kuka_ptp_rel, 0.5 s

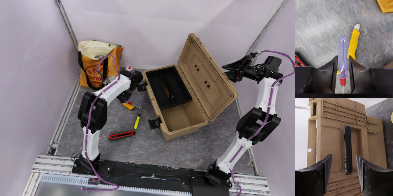R joints -24 121 123 -48 -72 30, 482 -336 330, 58 79 -20, 9 -31 -95, 55. L joints -24 116 99 -75 -33 -94, 374 206 123, 20 51 -84, 93 -36 1, 21. Camera -144 30 953, 55 3 -84, 9 -100 3

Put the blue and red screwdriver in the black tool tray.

R: GRIP(53.7)
L: PTP_REL {A1 -3.49, A2 2.86, A3 19.24, A4 4.22, A5 8.13, A6 25.89}
L: GRIP(0.0)
